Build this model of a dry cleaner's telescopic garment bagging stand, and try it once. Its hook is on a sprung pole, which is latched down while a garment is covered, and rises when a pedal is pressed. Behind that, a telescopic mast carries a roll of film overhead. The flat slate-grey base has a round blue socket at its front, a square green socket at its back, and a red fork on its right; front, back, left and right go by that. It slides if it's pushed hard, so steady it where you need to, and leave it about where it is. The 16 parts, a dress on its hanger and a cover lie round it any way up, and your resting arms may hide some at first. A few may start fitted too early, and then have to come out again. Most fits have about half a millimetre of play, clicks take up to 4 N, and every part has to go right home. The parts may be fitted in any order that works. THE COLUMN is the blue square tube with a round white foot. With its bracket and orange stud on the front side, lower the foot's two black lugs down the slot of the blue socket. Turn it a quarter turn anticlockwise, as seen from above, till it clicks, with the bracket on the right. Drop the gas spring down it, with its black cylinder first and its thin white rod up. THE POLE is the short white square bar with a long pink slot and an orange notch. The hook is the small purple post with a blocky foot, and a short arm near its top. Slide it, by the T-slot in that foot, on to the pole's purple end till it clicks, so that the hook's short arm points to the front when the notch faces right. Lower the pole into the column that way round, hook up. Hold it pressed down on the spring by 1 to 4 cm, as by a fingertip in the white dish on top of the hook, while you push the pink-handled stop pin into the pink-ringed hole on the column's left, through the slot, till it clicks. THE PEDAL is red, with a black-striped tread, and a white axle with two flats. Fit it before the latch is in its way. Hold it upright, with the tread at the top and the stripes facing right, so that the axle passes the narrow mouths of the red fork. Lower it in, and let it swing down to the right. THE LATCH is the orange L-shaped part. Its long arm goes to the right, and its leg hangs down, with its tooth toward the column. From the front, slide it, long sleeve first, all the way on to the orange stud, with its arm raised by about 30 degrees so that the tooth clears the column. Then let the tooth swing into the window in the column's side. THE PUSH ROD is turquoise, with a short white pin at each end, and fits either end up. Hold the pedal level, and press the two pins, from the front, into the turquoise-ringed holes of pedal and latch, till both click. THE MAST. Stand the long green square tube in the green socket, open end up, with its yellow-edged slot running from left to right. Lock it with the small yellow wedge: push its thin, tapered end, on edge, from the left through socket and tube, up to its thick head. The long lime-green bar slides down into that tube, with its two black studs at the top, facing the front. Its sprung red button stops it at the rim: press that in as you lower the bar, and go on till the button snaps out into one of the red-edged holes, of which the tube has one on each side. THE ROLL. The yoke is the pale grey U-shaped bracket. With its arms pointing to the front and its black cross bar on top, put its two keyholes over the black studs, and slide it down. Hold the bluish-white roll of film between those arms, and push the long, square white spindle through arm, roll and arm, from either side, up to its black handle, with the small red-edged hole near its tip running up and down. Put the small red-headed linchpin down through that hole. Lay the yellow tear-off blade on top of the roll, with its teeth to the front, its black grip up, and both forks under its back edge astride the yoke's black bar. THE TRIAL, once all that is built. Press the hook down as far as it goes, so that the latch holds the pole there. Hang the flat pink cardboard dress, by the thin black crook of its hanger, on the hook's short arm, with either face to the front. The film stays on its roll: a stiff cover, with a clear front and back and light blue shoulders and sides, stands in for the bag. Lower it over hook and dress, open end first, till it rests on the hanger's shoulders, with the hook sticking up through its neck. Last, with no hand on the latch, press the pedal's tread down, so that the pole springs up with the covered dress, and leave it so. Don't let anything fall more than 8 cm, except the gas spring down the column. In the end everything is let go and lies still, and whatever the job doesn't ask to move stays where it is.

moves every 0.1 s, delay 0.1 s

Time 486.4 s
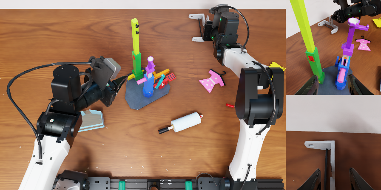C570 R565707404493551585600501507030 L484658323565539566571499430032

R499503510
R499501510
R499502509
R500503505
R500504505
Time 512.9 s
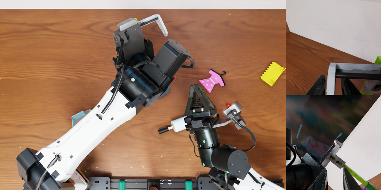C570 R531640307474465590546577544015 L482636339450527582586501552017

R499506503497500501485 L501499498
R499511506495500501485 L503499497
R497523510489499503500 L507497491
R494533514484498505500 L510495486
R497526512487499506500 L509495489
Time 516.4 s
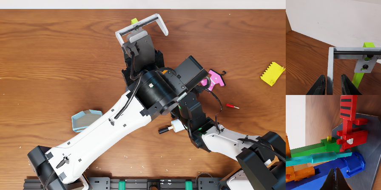C570 R516705328456550574527586457000 L488633330450527582585500552017

R502499506
R502499506
R502499506
R502500504
R501499503
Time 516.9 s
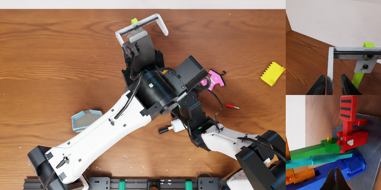C570 R516705329456551574526586457000 L488633330450527582585500552017

R501498502
R500499502
R501500501
hold
hold
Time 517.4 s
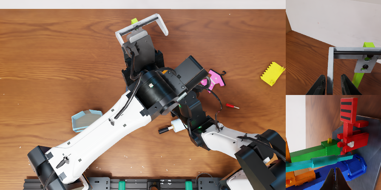C570 R516705330456550574526586457000 L488633330450527582585500552017

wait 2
R500497500
R500494501
R501487504
R502480505
R501473507
R500470507503499501500
R499477507
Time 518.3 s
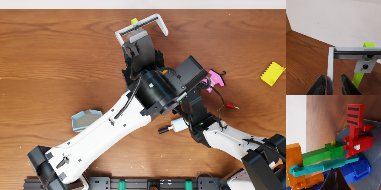C570 R517701332458552574526585455000 L488633330450527582585500552017

R498482507
R496488506
R496492505
R496495504
R497499503
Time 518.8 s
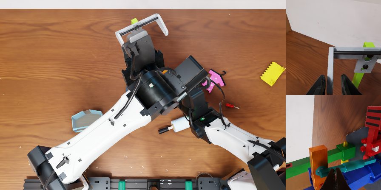C570 R516695335457550575524587456000 L488633330450527582585500552017

R497502503
R497502503
R497502503
R497500504
R497500504
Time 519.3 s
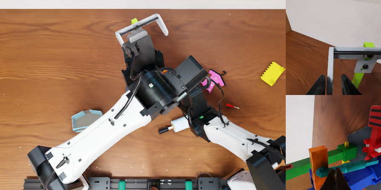C570 R516696336457550575524586456000 L488633330450527582585500552017

R497499503
R497498503
R498498503
R498498503
R497498503
R497498503
R498498503
R500499499500499499500
R502500496500500500500
R504499489
R507499482
R514498474497499499500
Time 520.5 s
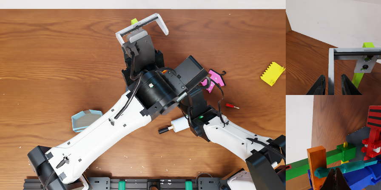C570 R516696335457550575524586456000 L488633330450527582585500552017

R518499468494500498500
R519503469489500497500
R519507471484500497500
R518511474480499497540
R514506480480499498540
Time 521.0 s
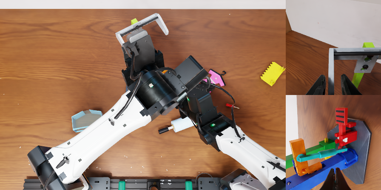C570 R525699323462565565530576442008 L488633330450527582585500552017

R509499484481499499540
R509500484480498499531
R509503483480498499521
R510507482479498499506
R510510480478498498500
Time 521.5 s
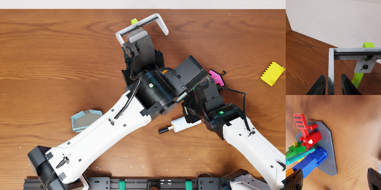C570 R532702315468586540532550420070 L488633330450527582585500552017

R510510481478497498500
R510509482479497498500
R509508484482496498500
R506506487486496499500
R504504489489496499500
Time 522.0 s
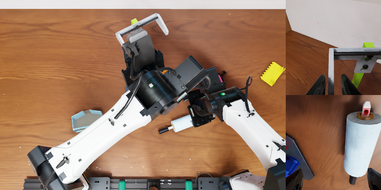C570 R538706308473596512533520408070 L488633330450527582585500552017

R504504490490496499500
R504503491491497499500
R504504491491497499500
R504503491493497499500
R504503491493497499500
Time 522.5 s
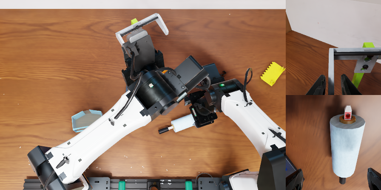C570 R540708305476597499535507406070 L488633330450527582585500552017

R504503491492498499500
R503503493494498500500
R501502495496498500500
R500500495498498501500
R499500495498498501500
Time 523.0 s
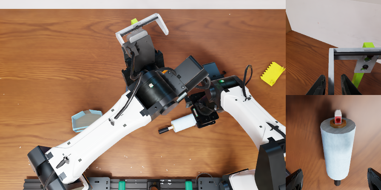C570 R542709303477597493535501406070 L488633330450527582585500552017

R500500495
R500500495
R500500496
R500500498
hold
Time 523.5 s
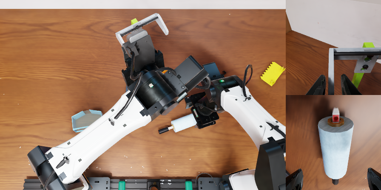C570 R542709303476597491536500407070 L488633330450527582585500552017

hold
hold
R499503500
R497507500
R496514498500499500500
R494520496
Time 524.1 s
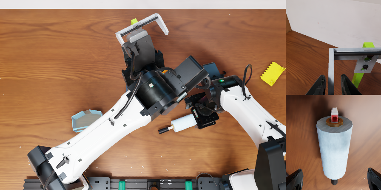C570 R541710303476597492537501407070 L488633330450527582585500552017

R494524490
R495524488497499499500
R495517489497499499500
R495515490497500499500
R495514491
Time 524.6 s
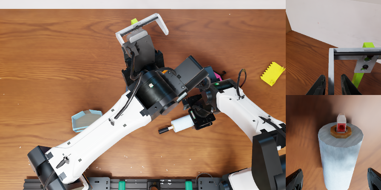C570 R540716303476597492538501407070 L488633330450527582585500552017

R495515490
R496512490497501499500
R496512490
R496513491
R496513490
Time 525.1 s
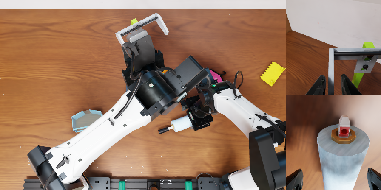C570 R540719303476597492538501407070 L488633330450527582585500552017

R497512489
R497510490
R497508491
R498507491
R498506491
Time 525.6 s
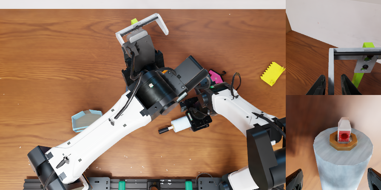C570 R539721303476597491538501407070 L488633330450527582585500552017

R498506491
R498506491
R498504493
R499502497
hold
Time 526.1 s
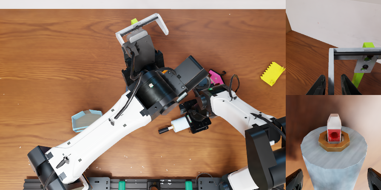C570 R539722301477597490537499407070 L488633330450527582585500552017

hold
R500501499500499500460
R500501499500499500460
R500500500500499500460
R500500500500499500460
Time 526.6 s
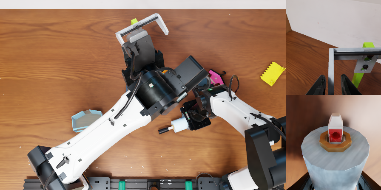C570 R539722301477597490537499407044 L488633330450527582585500552017

R500500500500499500460
R500500499500499500460
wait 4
R500497500 L501496499500502501500
R501494501 L502492498501504502500
R502481503501501500490 L503484496502508504500
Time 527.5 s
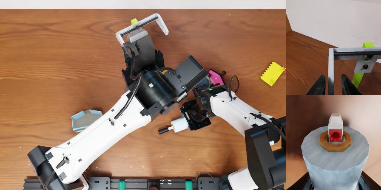C570 R539722300477597489537499407044 L489633331451527583586499551017

R503468505501503500490 L501478491502512507500
R505455515505506501490 L497478487500513510500
R507447525509509502490 L496482487498513513500
R510447525508512502490 L498489489498513514500
R515449524507515502490 L501494491498514514500
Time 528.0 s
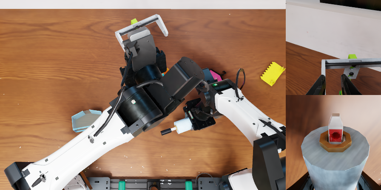C570 R541712298478596485535494407044 L491624329462520590592496540017

R517449524507516501490 L502496490497514515500
R517449523507517501490 L502495490498514514500
R515454521507515501490 L504495489499517514521
R513460519506514501490 L505495488501520515521
R510472515506510501490 L506496487501523516510
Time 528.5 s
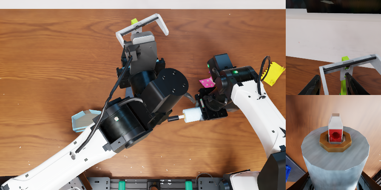C570 R546697303476597490521494402044 L492620326476514596597505524032

R506480512506508501490 L507498487501524517500
R504485509505506501490 L510502488502525517500
R504485509505505501490 L512505489503525516500
R504485509505505501490 L514509488503526516500
R504485509505505501490 L513511488504525515500
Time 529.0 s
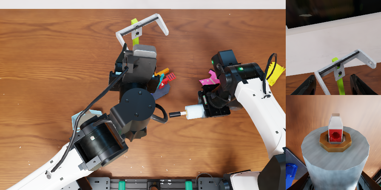C570 R547694305476597491516495401044 L494618321501508600598519497037

R503488507505504501490 L513514488505526514500
R501493503503502500490 L513516487505526513500
R501497501 L514520486505527514500
L515523484506528513500
L516528483506529513500
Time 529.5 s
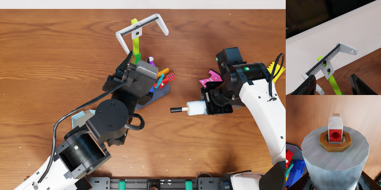C570 R548690307475597496513500401044 L497624316531505595588536469037

L517531482506530512500
L518535481506531512500
L518539479506531512500
L518543477506531512500
L517544476506531511500
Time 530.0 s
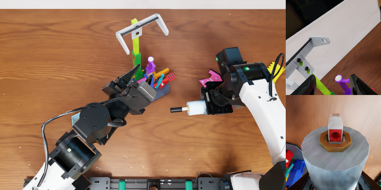C570 R548690307475597496513500401044 L500636313556507583570548448037

L514533479505524508500
L512533479505523508500
L511535480506523507500
L508536482505520507500
L509542482504521508500
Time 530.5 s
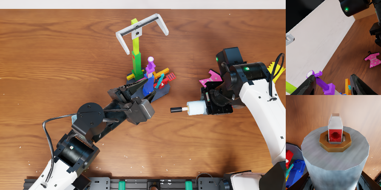C570 R548690307475597496513500401044 L504650308575510565549558435037

L509545482504521508500
L507547482504521508500
L507549481503520507500
L506547481504520507500
L505548481503519507500
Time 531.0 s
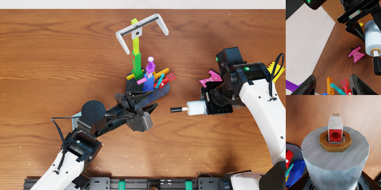C570 R548690307475597496513500401044 L507666305586515548528565429037

L503537483502515505500
L506530485502513503500
L507524488503511502500
L507526489501509503500
L506524488500508502500
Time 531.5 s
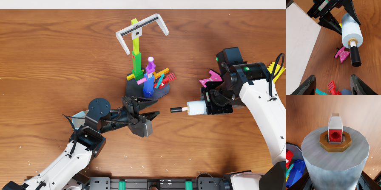C570 R548690307475597496513500401044 L510678303591519536514568428037

L505519489501507501500
L505517488500506501500
L505514489499505501500
L506511490499504501500
L506509492500504501500
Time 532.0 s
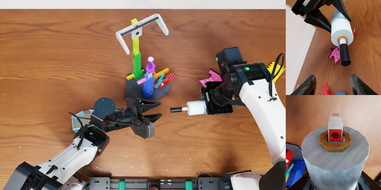C570 R548690307475597496513500401044 L512683302593521531509569428037

L506507494
L504504496
L502501497
L501499498
L501499498
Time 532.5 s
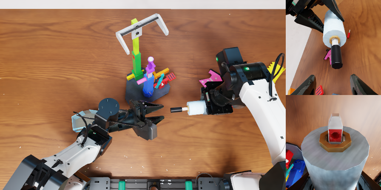C570 R548690307475597496513500401044 L514686301593522529507568427037

L501499498
L500498498
L500500498
L500500497
L500501497
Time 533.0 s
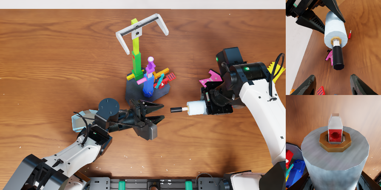C570 R548690307475597496513500401044 L515685301593521529507569428037

L499502497
L499502498
L499502498
L499502498
L499502498
L500501498
hold
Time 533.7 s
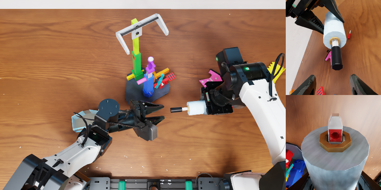C570 R548690307475597496513500401044 L514686301593521529507569428037

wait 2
L503501500
L507503501500500498500
L513506503500499498500
L517512505497497499500
L516512507496496500500
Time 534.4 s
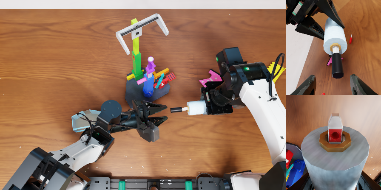C570 R548690307475597496513500401044 L518686300595518527507572430037

L515509510496495500500
L510503512497495500500
L510498513499495499500
L511494514500496498500
L512494514500497498500
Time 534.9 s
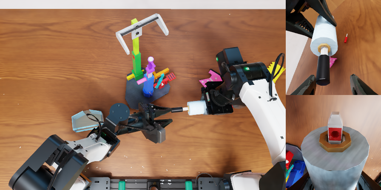C570 R548691307476597497513500401044 L522690300594520527506569428037

L512494514500497498500
L513494513501497498500
L512494513500497499500
L511494512500497499500
L509494512500497499500
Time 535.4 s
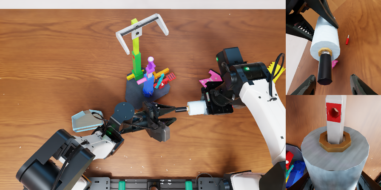C570 R548691307476597497513500401044 L525690301594519528507569428037

L507496511500497499500
L506495511500497499500
L505494510500497499500
L505494510500497499500
L505494510500497499500
